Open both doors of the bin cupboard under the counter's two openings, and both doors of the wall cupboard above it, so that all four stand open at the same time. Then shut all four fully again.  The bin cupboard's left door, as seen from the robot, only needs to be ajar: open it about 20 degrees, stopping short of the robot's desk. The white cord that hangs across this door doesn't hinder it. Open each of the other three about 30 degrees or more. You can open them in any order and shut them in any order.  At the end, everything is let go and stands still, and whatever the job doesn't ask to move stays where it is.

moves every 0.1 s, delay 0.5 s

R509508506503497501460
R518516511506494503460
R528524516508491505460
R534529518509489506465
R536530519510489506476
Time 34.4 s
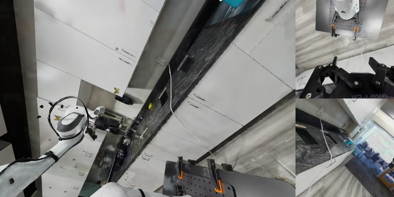C512 R396524346516597482411522539088e365457240

R537531520510489505486
R537530520509488505500
R537530520509488504500
R528522514506491503500
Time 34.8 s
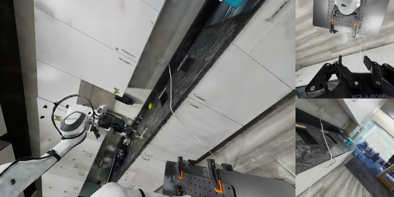C512 R401528349514598488409518536059e366457240

R528522514506492503500
R530523517507491503500
R534526520508490504500
R527521515506492503500
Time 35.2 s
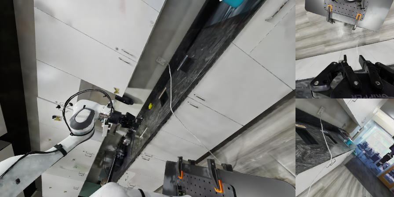C512 R411537356508600500404508528040e370455242

R526523516506493504500
R526524519507492505500
R529528522508491506500
R522522517506493505500
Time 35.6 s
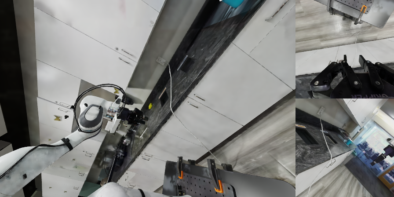C512 R418544360504600507402502521040e374452246

R522524519506493505500
R523524523507493505500
R527526527508492506500
R523520523506494504500
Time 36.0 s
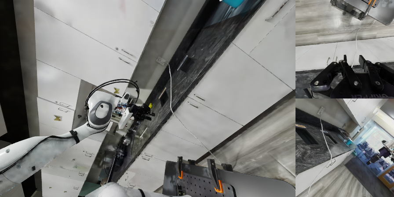C512 R427551365500599513401498514040e379449253

R526522524506494504500
R527523526507494504500
R531527529507493504500
R526521523505494503500
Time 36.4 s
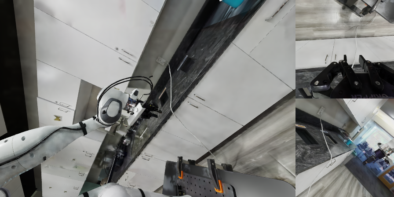C512 R434559369494598519401492508040e385447261

R528524524505494502500
R529525527506494501500
R533528529507494502500
R528523523505495501500
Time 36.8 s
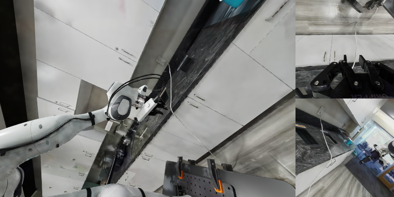C512 R440566374488596525401487502040e392445271

R530525524505495500500
R530527526505495500500
R532530529506495500500
R526524523504496500500
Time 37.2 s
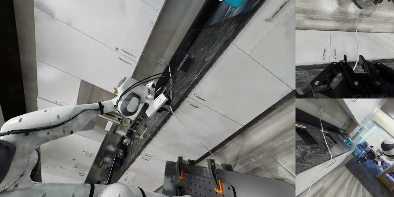C512 R446573379482594529402483496040e397446283

R527526523504496500500
R528527524505496500500
R531529527507496499500
R525523522506496500500
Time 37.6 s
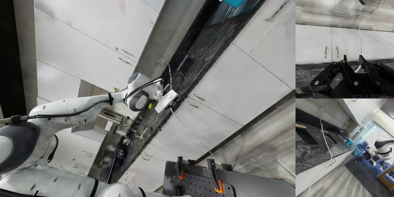C512 R453581384480592533402482491040e401449296

R524526524506497498500
R525528527506497497500
R526529529507497496500
R524525524506498496500
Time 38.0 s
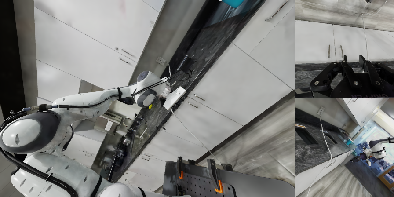C512 R460589390480591536402483488040e405453308

R522524522505499494500
R520521520504500493500
R518518519504500493500
R515515518504500493500
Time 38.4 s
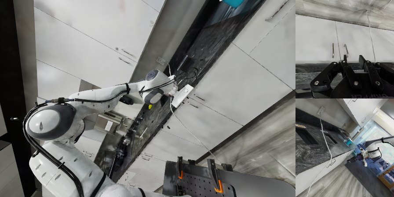C512 R466597395480590539402485485040e409459317

R515512515504501494500
R514510513504501495500
R513508511504501495500
R513507510503500495500
